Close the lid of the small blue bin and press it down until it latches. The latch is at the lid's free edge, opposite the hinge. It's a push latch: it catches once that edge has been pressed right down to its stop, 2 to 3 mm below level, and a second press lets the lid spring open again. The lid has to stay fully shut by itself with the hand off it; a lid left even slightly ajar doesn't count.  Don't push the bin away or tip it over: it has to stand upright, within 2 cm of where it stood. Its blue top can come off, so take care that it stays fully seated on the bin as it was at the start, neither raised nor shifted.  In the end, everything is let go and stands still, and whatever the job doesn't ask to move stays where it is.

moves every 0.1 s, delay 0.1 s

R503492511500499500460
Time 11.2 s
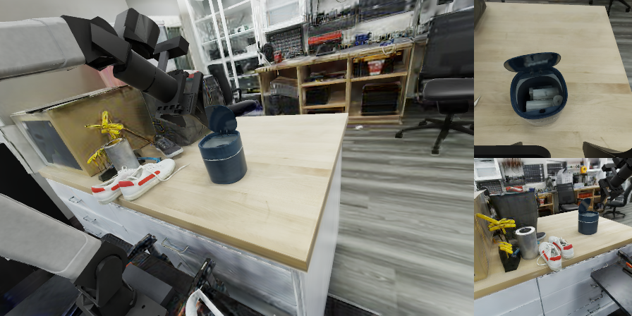C528 R466538370536567566588499453075

R506484522500498500460
R510480538499497501460
R510489546495497503462
R509504549491496505483
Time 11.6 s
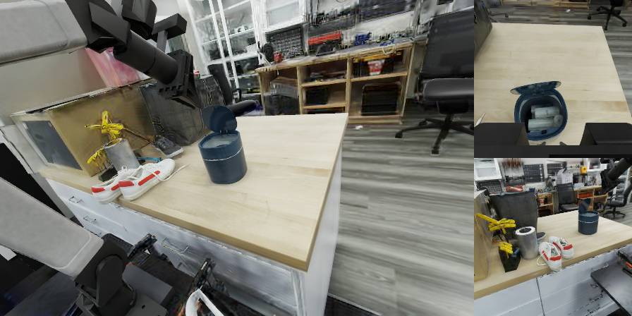C528 R470527379538560571589499454009

R508513548489496506500
R508518548489496506500
R508520548490496506500
R506524543490496506500
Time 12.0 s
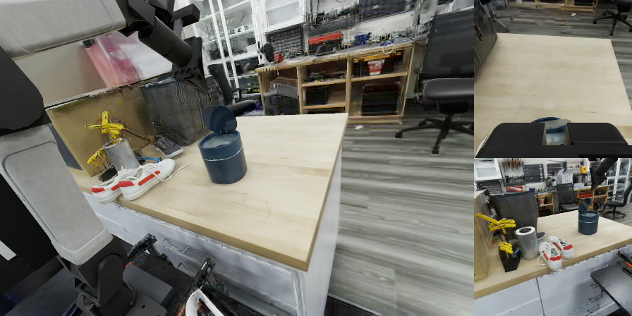C528 R475522398535560572590499457000

R503527537490496506500
R499529526490496506500
R496529518490497506500
R494529507490497506500
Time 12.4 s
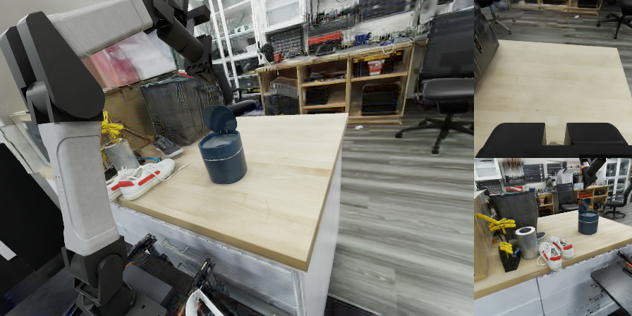C528 R479522412533560572591499459000

R493528501490497506500
R492528497490498505500
R493528498491498505500
R494528499491498505500
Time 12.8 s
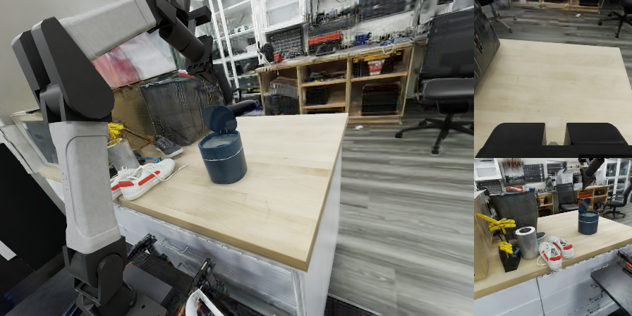C528 R479522413533561572591499460000

R494528499491498505500
R494526499492498505500
R495518499494498503500
R496507499497499502500
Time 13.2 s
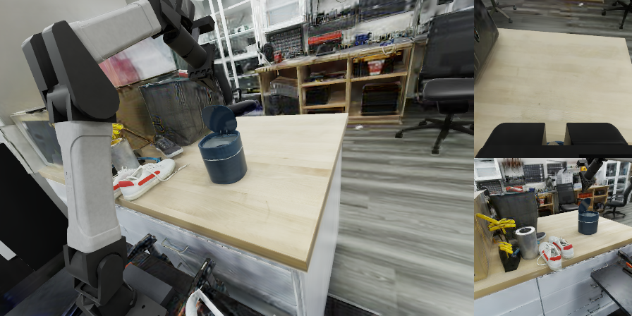C528 R478528413530567568592500461000

hold
R500498500
R502497501
R502497501
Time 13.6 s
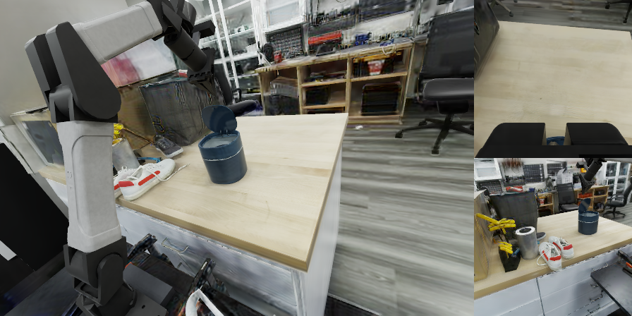C528 R477530413528569567592500461000

R502497501
R502498501
hold
hold
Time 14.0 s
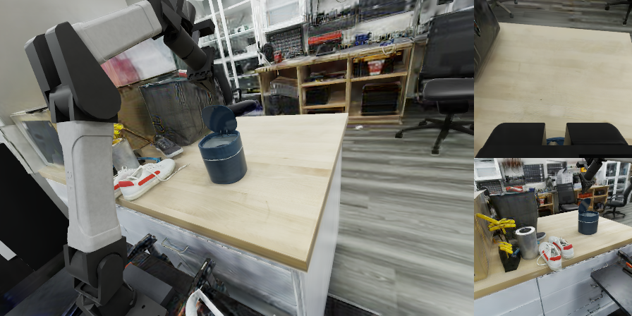C528 R477529413528569567592500461000

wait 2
R501515500498500500500
R500530500496500501500
R496535486492501503500
R492528471490501504500
R492509469493501503500
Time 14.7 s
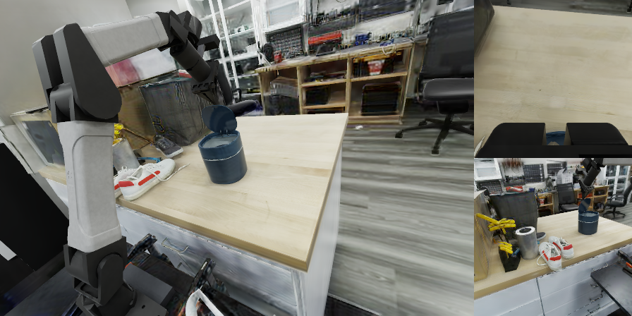C528 R476540411525575561592500461000

R490501464493501503500
R487502458492501503500
R488504459491502504500
R490514459488502505500
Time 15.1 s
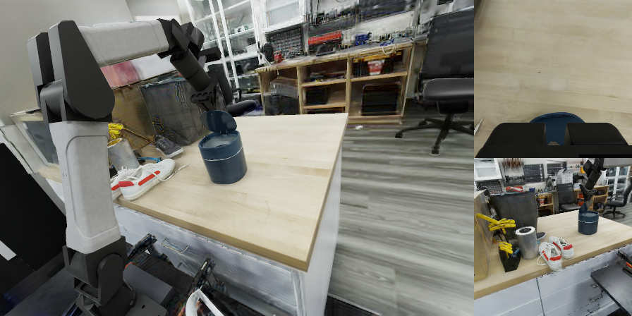C528 R473545404522581554592500461000

R492521462487502506500
R493518466489502505500
R494518469490502504500
R495516474492502503500
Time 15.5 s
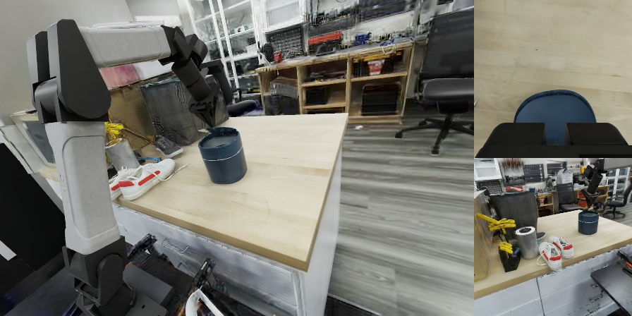C528 R471552397518588544592501461000

R496511478494502502500
R498509481496502502500
R499509483497502501500
R499510484497501501500
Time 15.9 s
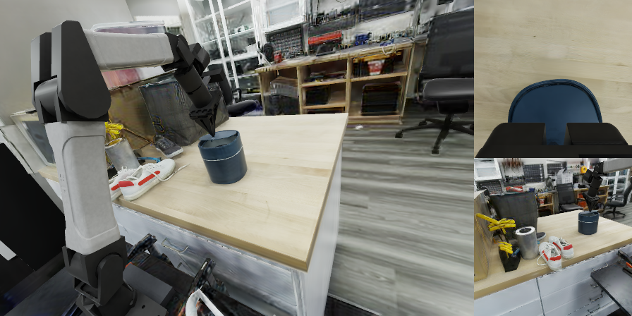C528 R470557394516591539592501460000

R500509486
R500506488
R500506488
R500504488
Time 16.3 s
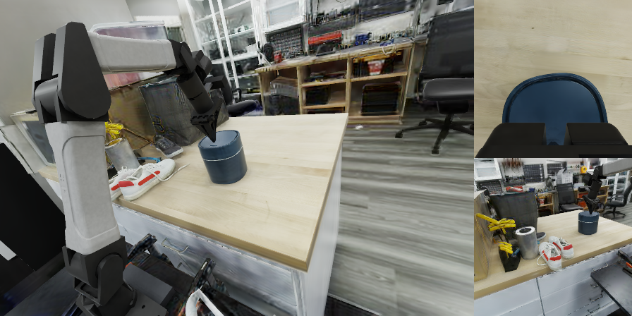C528 R469561393515592537592501460000

R500506487
R500509486
R499510486
R499510486
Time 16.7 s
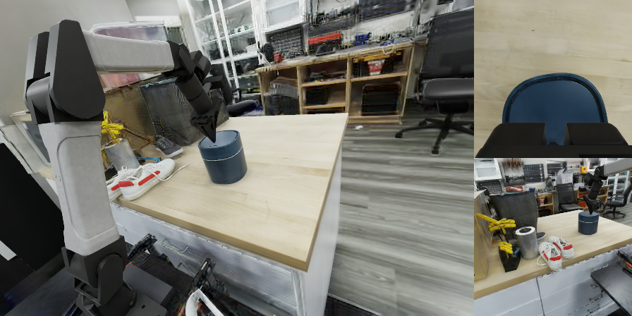C528 R469561393516590540592501460000

R499510486497501501500
R499510486497501501500
R499510486497501501500
R499510486496501501500
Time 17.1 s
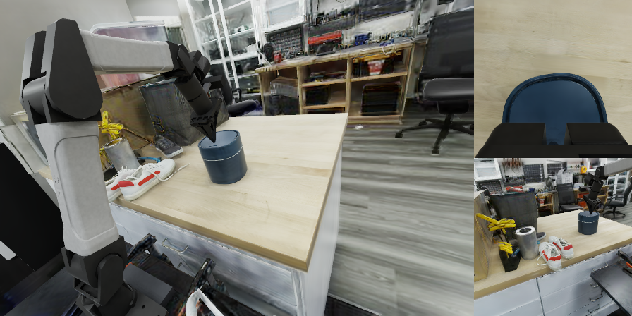C528 R469561393517590541592501460000

R499510486496501501500
R499510486496501501500
R499510486496501501500
R500494493497501501500
R500478499498500500500
R496462492503500498540
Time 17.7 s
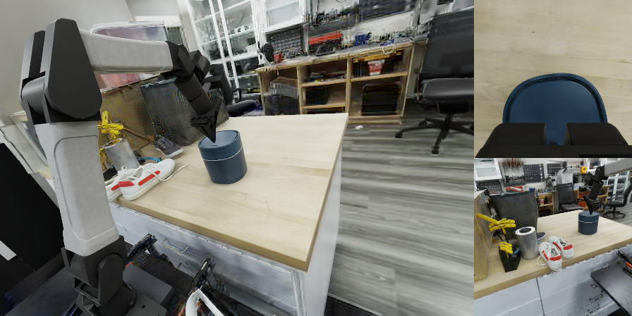C528 R469560393517590540592501460000

R493454483508500496540
R486456466509500495540
R481452457511500494540
R483460462511500494527
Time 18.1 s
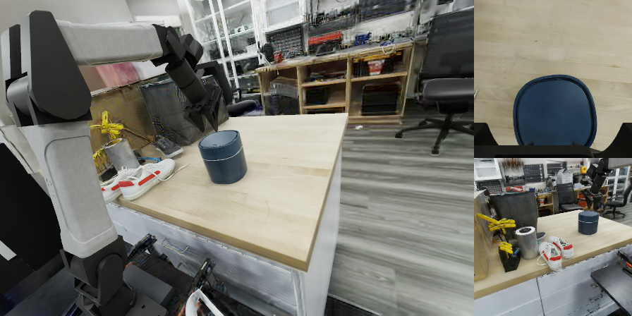C528 R468549390519587546592501460053

R488472471510500495515
R494488484506500497500
R498498493503500498500
hold
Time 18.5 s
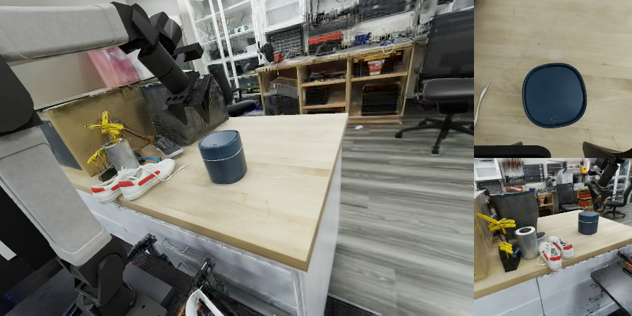C528 R464540381522582552592501460074

R500498499503500498500
R500498499503500498500
R501498499503500498500
R500496498503500498500
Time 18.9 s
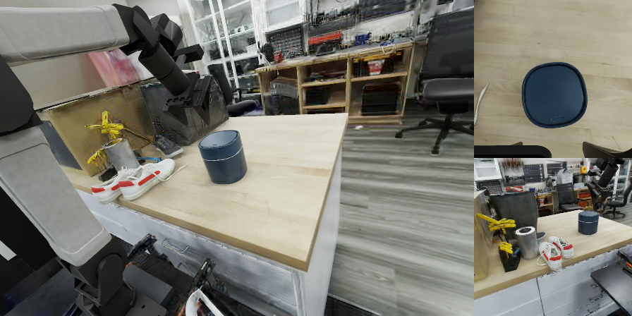C528 R464542381522583552592501460074

R501493499503500498500
R501493500503500498500
R501496500
hold
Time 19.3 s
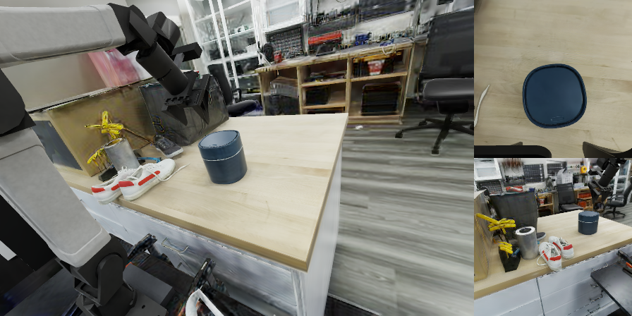C528 R464540381523581555592501460074

R500503499
R500503498
R500502499
R500502499
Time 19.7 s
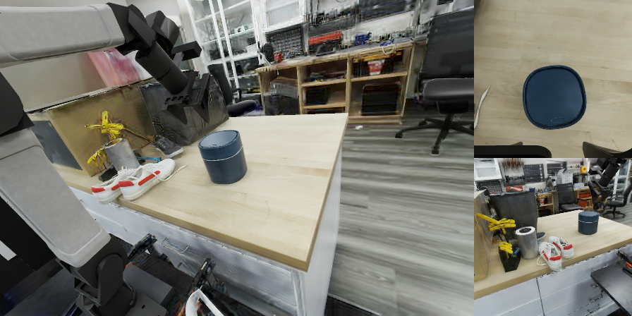C528 R464540381523580555592501460074

R500502499
R500502499
R500502499
hold
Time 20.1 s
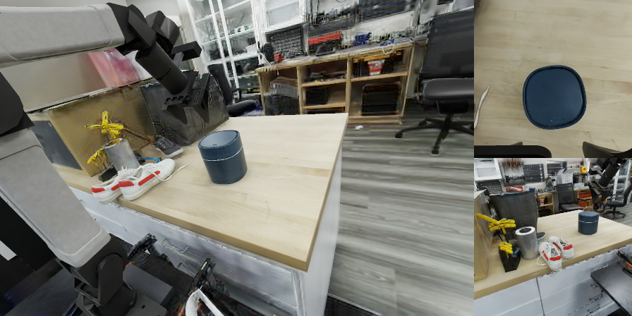C528 R464540381523580555592501460074

hold
hold
hold
hold
